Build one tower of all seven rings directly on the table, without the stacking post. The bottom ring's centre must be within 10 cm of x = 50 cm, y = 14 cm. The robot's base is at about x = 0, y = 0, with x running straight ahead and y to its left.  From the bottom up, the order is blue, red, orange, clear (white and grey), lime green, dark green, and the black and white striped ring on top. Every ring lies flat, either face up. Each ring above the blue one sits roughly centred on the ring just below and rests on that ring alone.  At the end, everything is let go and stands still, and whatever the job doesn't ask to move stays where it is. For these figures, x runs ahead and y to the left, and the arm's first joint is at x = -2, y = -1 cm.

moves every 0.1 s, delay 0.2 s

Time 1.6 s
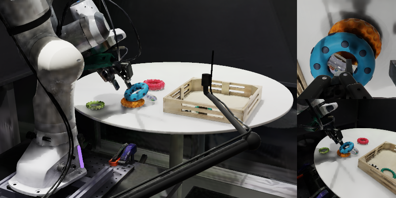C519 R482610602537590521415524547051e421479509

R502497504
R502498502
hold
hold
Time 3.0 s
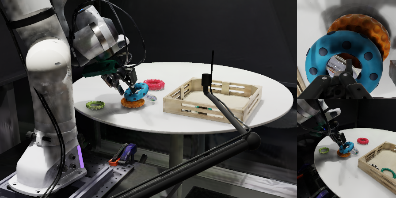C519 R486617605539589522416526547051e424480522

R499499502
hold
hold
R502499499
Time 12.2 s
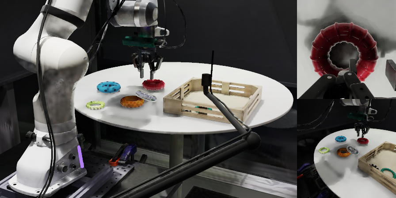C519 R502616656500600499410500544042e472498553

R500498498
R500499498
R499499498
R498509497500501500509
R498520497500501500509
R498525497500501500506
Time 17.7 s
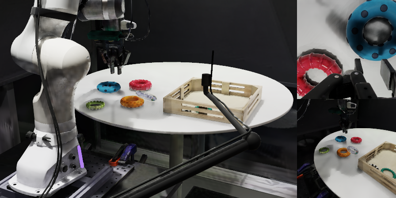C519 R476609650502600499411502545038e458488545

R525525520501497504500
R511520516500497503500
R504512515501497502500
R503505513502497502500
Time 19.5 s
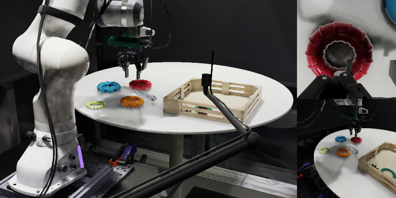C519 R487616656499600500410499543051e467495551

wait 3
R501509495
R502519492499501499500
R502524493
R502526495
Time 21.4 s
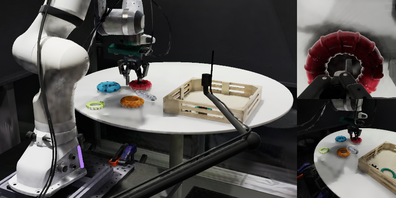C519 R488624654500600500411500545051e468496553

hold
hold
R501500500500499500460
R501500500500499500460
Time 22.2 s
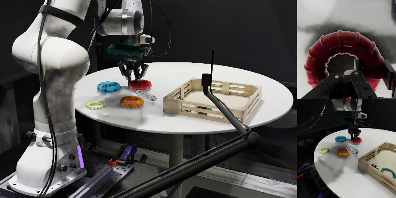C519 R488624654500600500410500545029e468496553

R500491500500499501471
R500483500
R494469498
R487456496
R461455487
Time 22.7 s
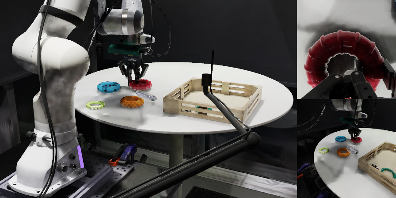C519 R488622655501600501411500545029e467495552

R437459478
R422472470497500501490
R418483465497501500490
R432490467497502500490
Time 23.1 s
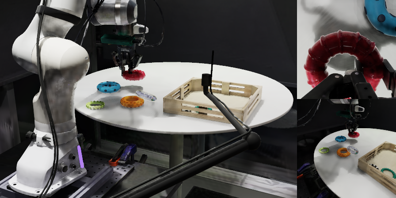C519 R475612655499600502410499543029e462491548

R449493471497502500490
R472495480
R488495486
R495496491500503501490
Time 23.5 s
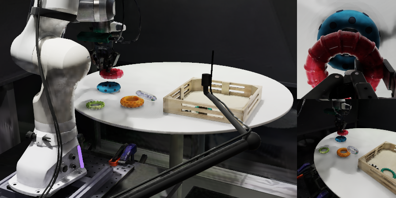C519 R457610648500600500409500542029e454487544

R497496493500503501490
R497496494
R497495494
R498495495
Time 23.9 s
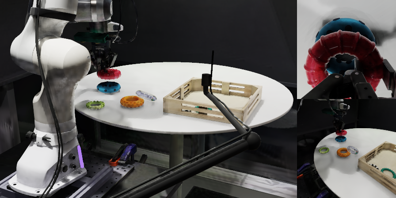C519 R457610647500600499410501543029e453486543

R499496496
R499498497
hold
hold
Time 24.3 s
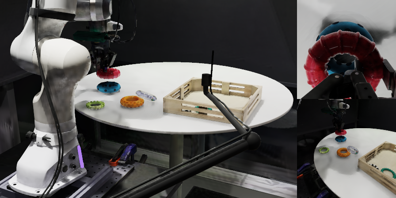C519 R456609646500600499410500544029e452485542

hold
R499501502
R500501502
R500501502
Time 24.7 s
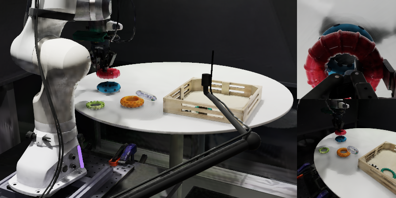C519 R456609645500600499410500544029e452485541

R500501502
R500501502
R499501502
hold
R499511501
R499522500
R500526500
R501525499
R504517500
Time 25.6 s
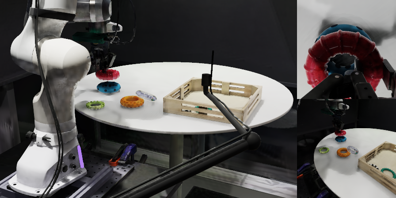C519 R455612646498600500411499545029e453486543

R505510501
R506505501
R506502501
R506502500
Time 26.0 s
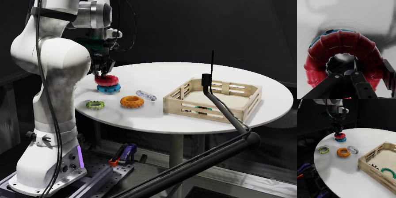C519 R454616645497600499411498545029e455487545

R506502500
R505502500
R503501500
R500501501
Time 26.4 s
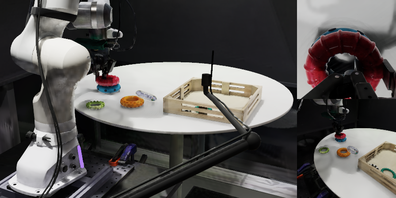C519 R456616645499600499410499545029e455487545

hold
R498500501
hold
hold
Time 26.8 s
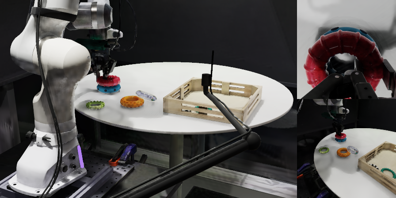C519 R456617645500600499410500544029e454487545

R501499501500500500514
R501499501500500500512
R500498501500500500512
R500497501500500500506
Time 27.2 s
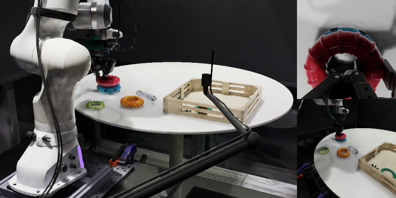C519 R456617645500600499410500544035e454487545

R500487500
R500478500
R501466496
R501457491
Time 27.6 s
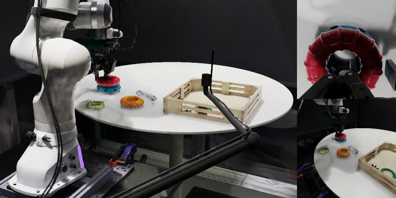C519 R456615647500600501410500545041e454486544

R510462470
R520470452497498502500
R532484430497498502500
R540496414497498501500
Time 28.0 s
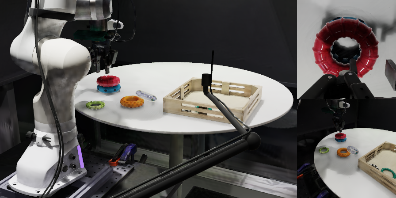C519 R459606645500600502411500546041e450484538

R544503405498498500500
R545505404
R540510413
R535514421
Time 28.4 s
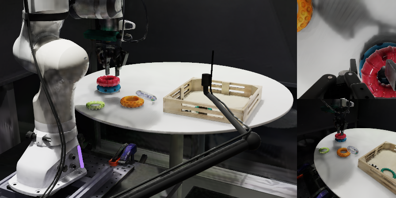C519 R472606624499600498411500546041e444479527

R523518442
R513521460
R504515477
R500509487
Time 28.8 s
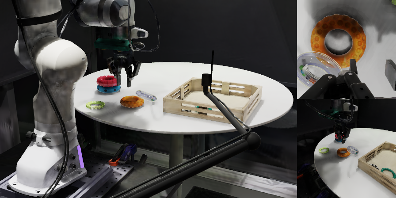C519 R482611606500600499411501546041e439478519

R499503492
R500501494
R500501494
R500501494
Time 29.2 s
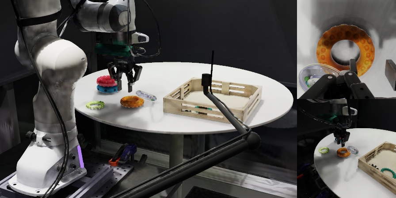C519 R482613604501600499411501546041e439478519

R500500495
R499499496
R499499498
R498499499
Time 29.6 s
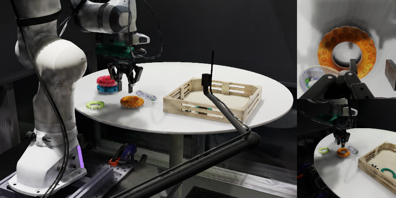C519 R483614603499600499410500544041e439478518

hold
hold
hold
hold
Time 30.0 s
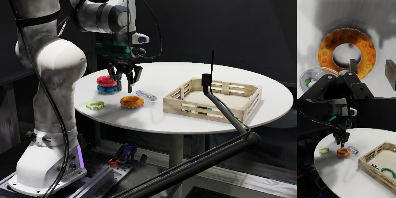C519 R482613602500600500410500544041e438478518

hold
R499509501500500500507
R498518502500500500507
R498525502499500501505
R499530502
R500528502
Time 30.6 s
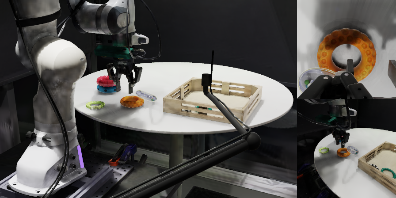C519 R482616602500600501410500544048e439478519

R501524503
R501517503
R501511503
R501506503
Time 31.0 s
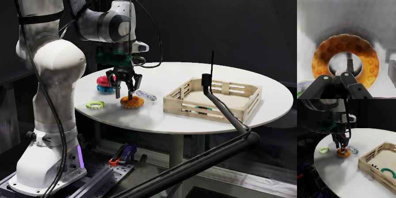C519 R481622602499600500410499543048e443478522

R501504503
R501503504
R501502504
R501501504
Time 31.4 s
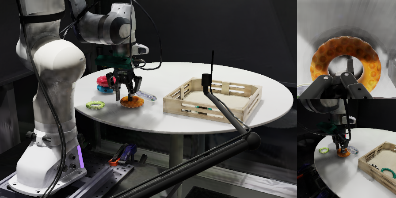C519 R482623602500600499410500544048e444479524

R500501503
hold
hold
hold
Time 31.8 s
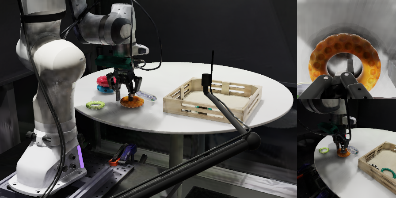C519 R482624603499600499410500544048e446479524

hold
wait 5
R500500499500500500460
R500500499500500500460
R500500499500500500460
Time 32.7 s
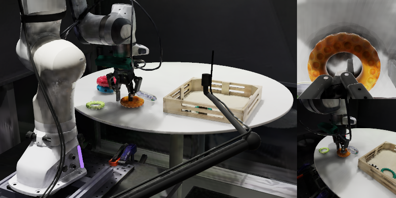C519 R482624603499600499410500544045e446479525

R500499499500500500464
R500498499500500500474
R500498498500500500475
R493498495500500500475
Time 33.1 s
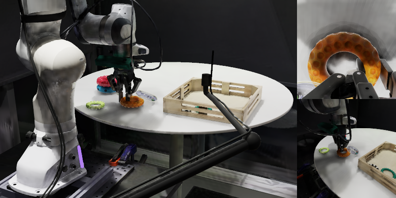C519 R482624603499600499410500544025e445479524

R486497491500500500475
R480496488
R473495485
R473479485
R476463486
R481446496
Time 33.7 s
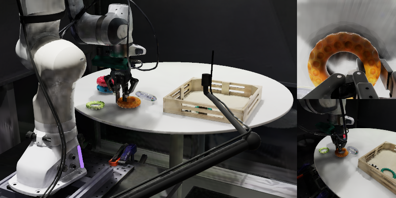C519 R477623601499600499410499544025e441478521

R484436506
R478444534
R471456558
R463476578
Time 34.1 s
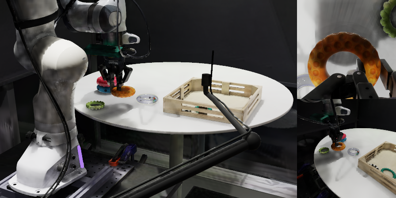C519 R473608603501600499411502545025e433478515

R460491589499500503490
R463502590498500504490
R466508588497501505490
R473510572497501506490
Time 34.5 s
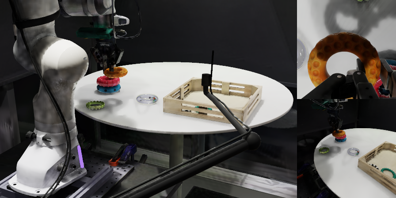C519 R463600625505600502410503543025e436479521

R479509557497501506490
R487507536497501505490
R491504520497501503490
R494501509497500502490
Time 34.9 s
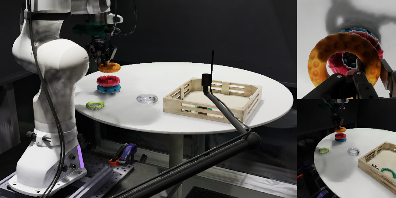C519 R457602643501600502410500544025e447481534

R494500503497500501490
R495499501
R495499500
R496500501
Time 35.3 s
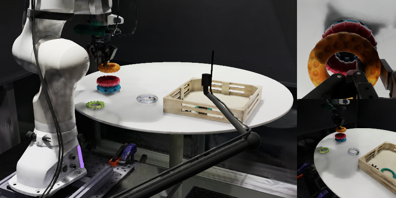C519 R457602645500600501410499544025e450483537

R497501501
hold
hold
hold
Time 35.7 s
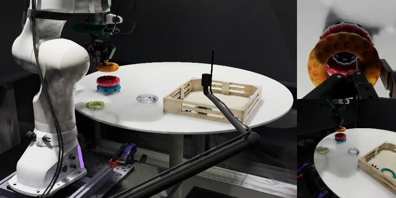C519 R456602645499600499410500544025e450483538

hold
hold
R501509499
R501520498
R500524499
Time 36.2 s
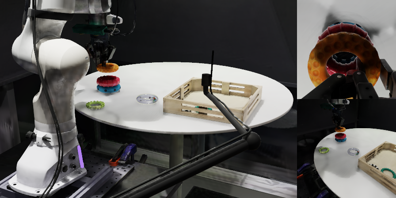C519 R456603646499600499410500544025e451484539

R499525500
R499518501
R500511502
R501505502503500499490
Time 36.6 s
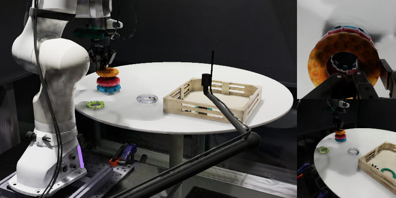C519 R456609645499600496410501544025e453485541

R501503502503500499490
R501502502504500499490
R501502502504500500490
R501502500
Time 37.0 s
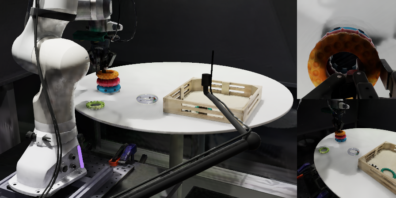C519 R456609645499600497410501544025e453485542

R501501498
R500499497
R500499497
R500499497
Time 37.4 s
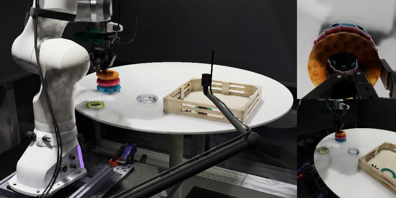C519 R456610646499600500410500544025e453485542

R500499497
R499499498
hold
hold
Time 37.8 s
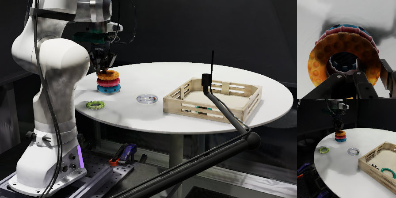C519 R456610645500600500410500544025e453485541

R499498501500500500514
R499498501500500500513
R499498501500500500512
R500497501499500500506
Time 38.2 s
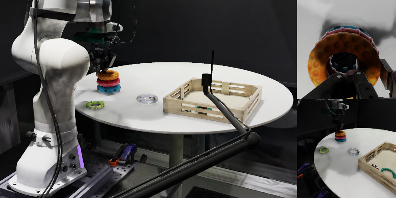C519 R456610645500600500410500544031e453485541

R500487501
R500476500
R504464497
R507456493
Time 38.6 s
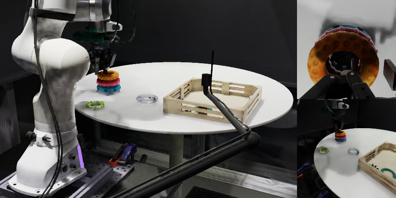C519 R456608645500600501411499545037e451484539

R525462476
R543471460
R560493444
R569511433
